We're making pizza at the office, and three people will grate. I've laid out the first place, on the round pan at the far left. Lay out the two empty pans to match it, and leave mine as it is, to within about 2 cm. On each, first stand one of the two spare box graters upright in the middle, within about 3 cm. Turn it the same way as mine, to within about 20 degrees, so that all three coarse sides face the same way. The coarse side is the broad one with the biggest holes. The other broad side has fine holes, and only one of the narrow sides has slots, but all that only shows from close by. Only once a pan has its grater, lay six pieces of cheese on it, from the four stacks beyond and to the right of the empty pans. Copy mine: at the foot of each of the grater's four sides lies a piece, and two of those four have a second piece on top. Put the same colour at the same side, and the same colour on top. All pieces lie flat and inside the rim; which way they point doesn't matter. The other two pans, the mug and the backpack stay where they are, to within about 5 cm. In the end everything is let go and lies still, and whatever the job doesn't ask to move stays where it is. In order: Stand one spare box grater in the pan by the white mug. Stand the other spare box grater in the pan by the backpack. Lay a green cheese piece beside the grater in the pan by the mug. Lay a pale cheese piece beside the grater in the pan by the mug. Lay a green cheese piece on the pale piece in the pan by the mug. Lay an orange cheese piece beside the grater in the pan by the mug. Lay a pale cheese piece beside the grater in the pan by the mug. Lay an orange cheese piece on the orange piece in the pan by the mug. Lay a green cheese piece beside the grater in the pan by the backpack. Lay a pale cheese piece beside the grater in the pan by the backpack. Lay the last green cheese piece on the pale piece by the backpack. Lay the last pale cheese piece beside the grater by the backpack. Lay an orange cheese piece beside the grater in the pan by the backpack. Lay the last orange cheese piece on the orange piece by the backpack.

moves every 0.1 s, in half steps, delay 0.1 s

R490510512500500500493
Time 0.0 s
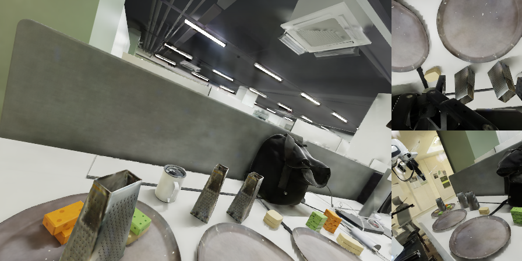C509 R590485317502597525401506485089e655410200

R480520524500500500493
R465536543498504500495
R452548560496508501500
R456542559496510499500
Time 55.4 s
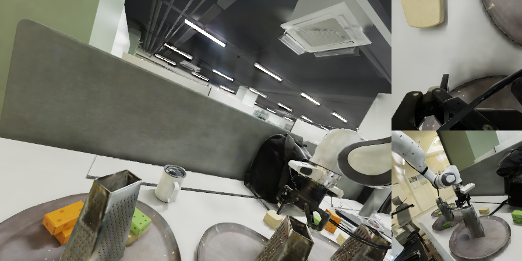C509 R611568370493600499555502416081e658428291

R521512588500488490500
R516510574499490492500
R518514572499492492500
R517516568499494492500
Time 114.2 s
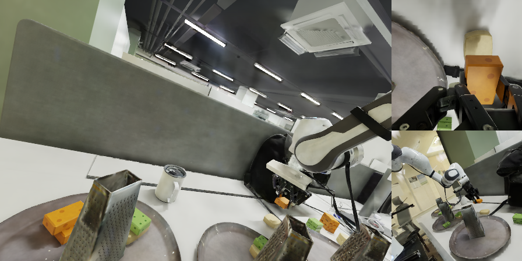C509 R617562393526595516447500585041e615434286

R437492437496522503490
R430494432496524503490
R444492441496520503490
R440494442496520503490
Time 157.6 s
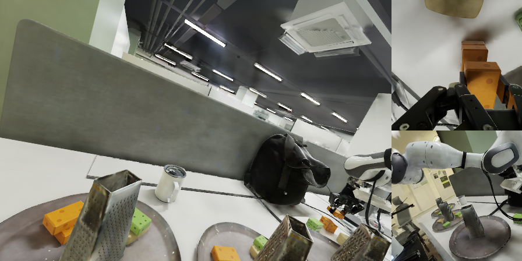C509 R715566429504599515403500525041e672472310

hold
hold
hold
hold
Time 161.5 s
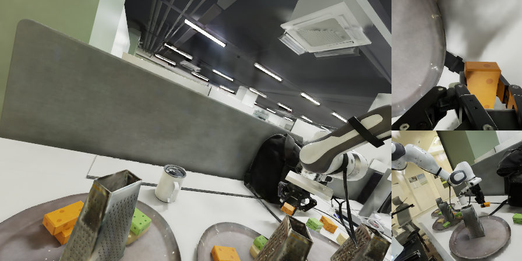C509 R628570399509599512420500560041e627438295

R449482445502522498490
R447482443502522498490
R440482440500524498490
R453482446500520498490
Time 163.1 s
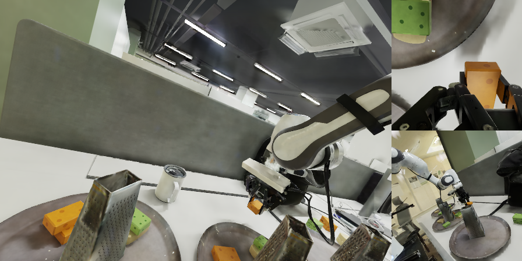C509 R583570379511599511436499577041e608436282

R463484434497512496490
R463484432497512496490
R457486425497512496490
R469484433496510499490
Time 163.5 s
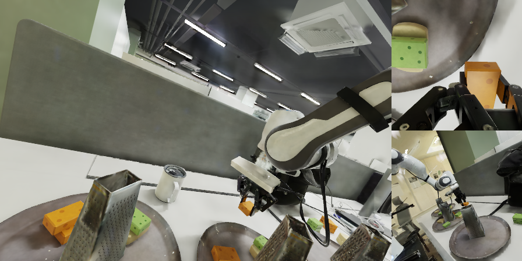C509 R573570373512599511437499578041e604436278

R468486427496510499490
R469488424496510499490
R462490416496510499490
R472490426497510496490
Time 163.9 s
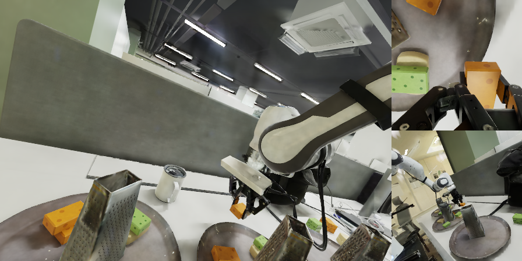C509 R564571366511599511437499578041e601435275

R473494420497510496490
R475496413497510496490
R474500405496510499490
R485496419498510498490
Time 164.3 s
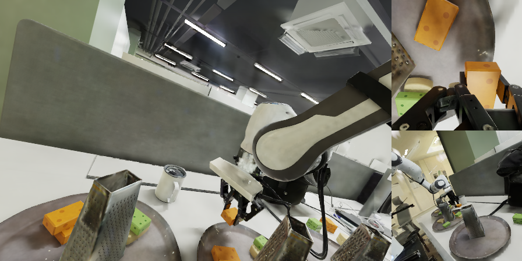C509 R555572357512599511437499578041e598435271

R493502420498510498490
R504504426500510498490
R509508429500510500490
R510506435500510500490
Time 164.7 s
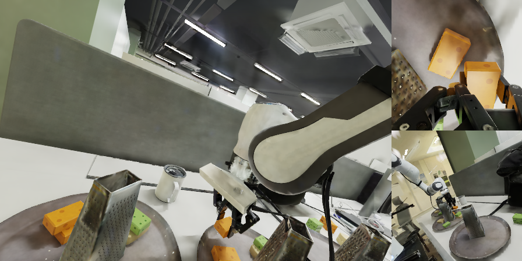C509 R550575347513599509438501578041e595435267

R512502443500508502490
R514502457500508502490
R518504468502508502490
R522504476502510502490
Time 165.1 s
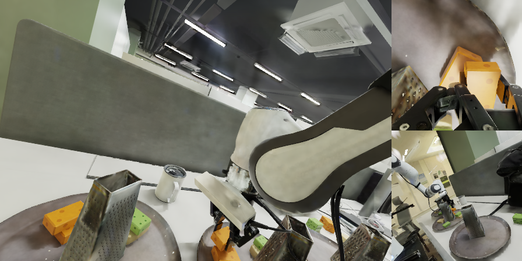C509 R549578341514599509437502578041e594435266

R521506480502510502490
R519508480502510502490
R517510481502508502490
R517512483502508502490
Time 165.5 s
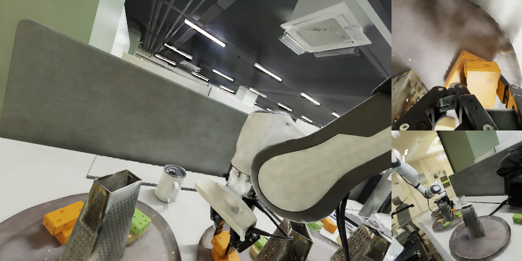C509 R549580339513599509438501578041e594435265

R518510486502508502490
R518506488502510502490
R517502491502510502490
R517502491502510502490
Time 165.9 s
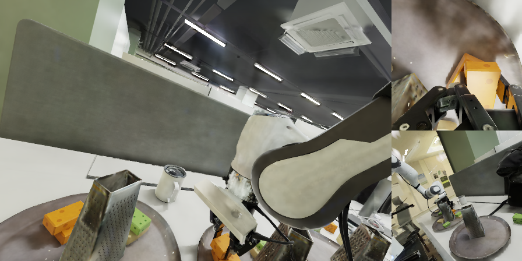C509 R549581338513599509438501578041e594436265

R517502491502508500490
R517502491502508500490
R517502491502508500490
R517502491500506500490
R517502491
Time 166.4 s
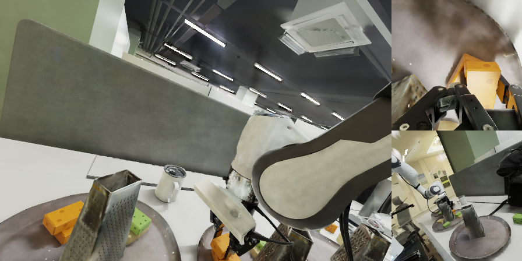C509 R549581339513599509439500579041e594436265

R517502491
R517502491
R517502491
R517502491
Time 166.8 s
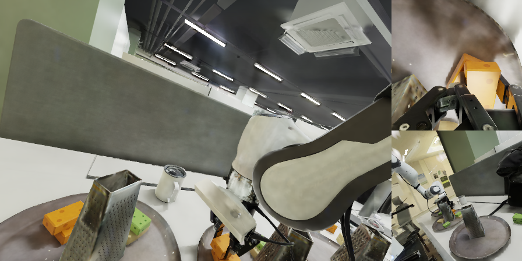C509 R550581339512599510439500580041e594436265

R517502491
R517502491500504498540
R517502491500504498540
R517500491500504498540
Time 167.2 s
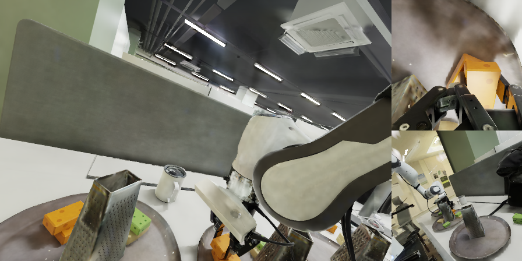C509 R550581338512599510440500580045e594435265

R511498494500502500536
R502472500500502500527
R498448502500500502517
R499420527500500500508
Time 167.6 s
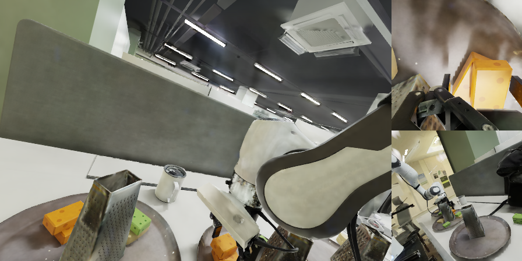C509 R552582338513599509441500580082e594435265

R505402546
R518406566
R527418578
R532436584495496497500
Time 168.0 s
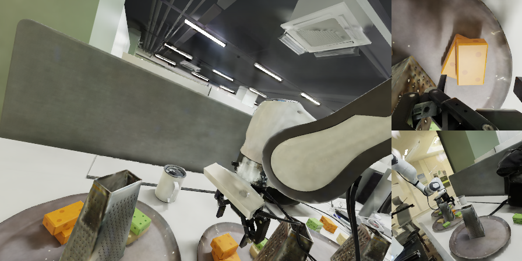C509 R552572343512599511442498581086e597431264

R527458566495496497500
R535468565493494497500
R540474564493494497500
R550474572493492497500
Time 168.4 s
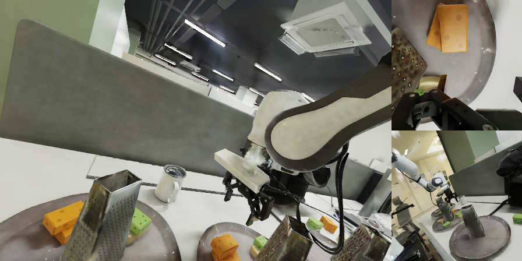C509 R557564355512599511443497582086e601430268

R542478559493492497500
R548482558495488497500
R553486557495484497500
R562488560495478497500
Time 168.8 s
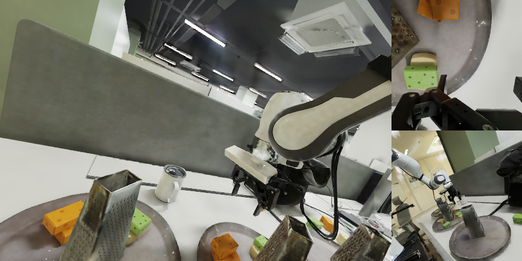C509 R565562364512599511442498581086e604430271

R553490553495480497500
R557492554495476497500
R561494554497470496500
R567496554498464498500
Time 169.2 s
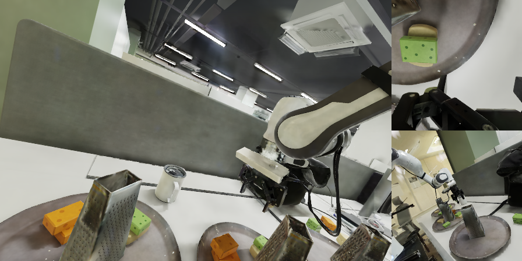C509 R575561371513599511436499577086e608429275

R554498547498468500500
R559500544500468500500
R563502543500466500500
R573504543500462500500
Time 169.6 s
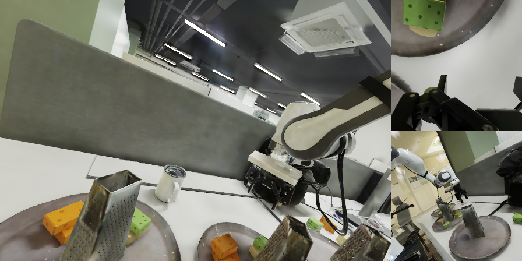C509 R585561378512598513426500568086e611429278

R559504534500468500500
R566504534500466500500
R567504534500464500500
R574504537500462500500
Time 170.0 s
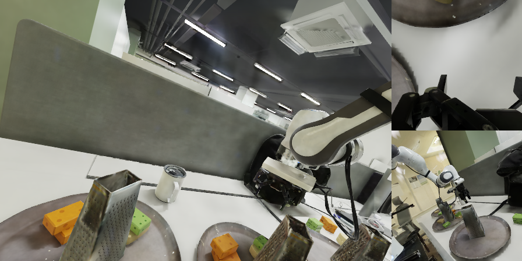C509 R596562383511598515418501557086e616429282

R563502531500468500500
R567502530500468500500
R569504532500464502500
R576506535500462502500
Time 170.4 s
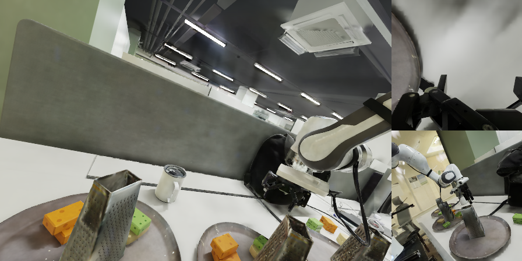C509 R607563387509598516411501545086e621429285

R564504529500468502500
R567506530500468500500
R567508532500466500500
R574510537502462500500
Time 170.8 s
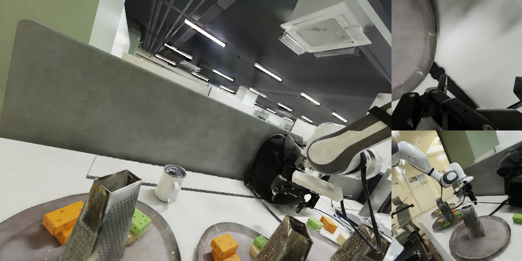C509 R618564391507598518405501532086e628430288

R563510533502468502500
R570512536502468502500
R572514537502466502500
R577516542502462502500
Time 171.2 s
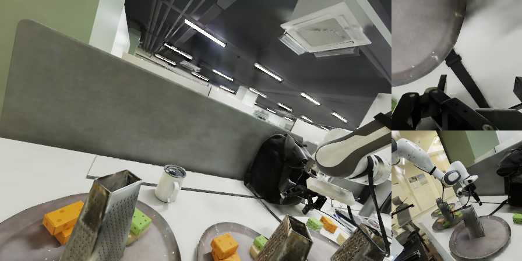C509 R629565394504598519402501519086e635430291

R563514541502468502500
R565514545502468502500
R568514550502466502500
R575516555502462502500
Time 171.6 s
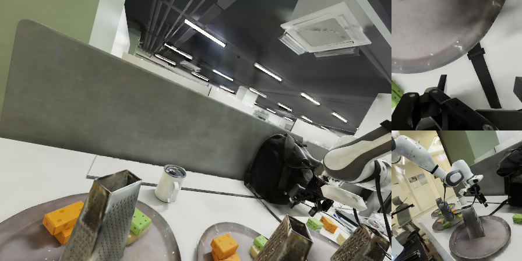C509 R640566397502598520400501505086e642431293

R564514549502470502500
R569516552502468502500
R571516552502466502500
R577516555502462502500
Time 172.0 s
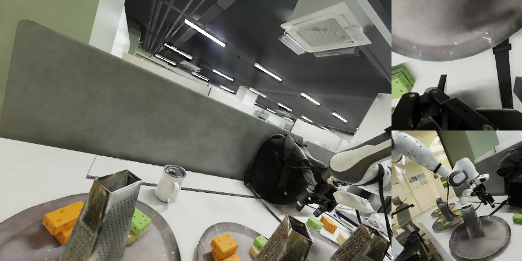C509 R651568402499598521400501491086e650434296

R566514549500470502500
R570516550500470502500
R573516551498466502500
R579516554498462502500
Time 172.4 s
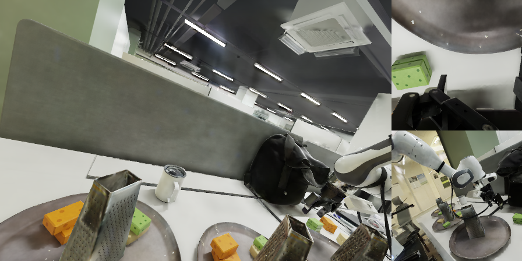C509 R662569406496597522402501478086e658438299

R568514548498468502500
R570516550498474502500
R564516547498478502500
R558514548498480502500
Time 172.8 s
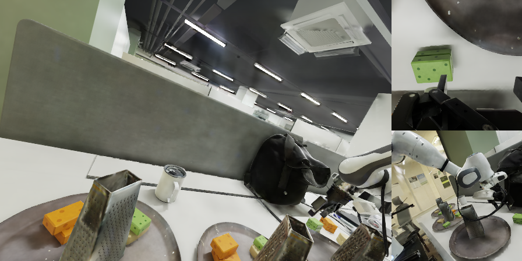C509 R673571411494597522406502466086e665443301

R553514545499482504500
R544512539499484504500
R537512534498486502500
R532512531498490502500
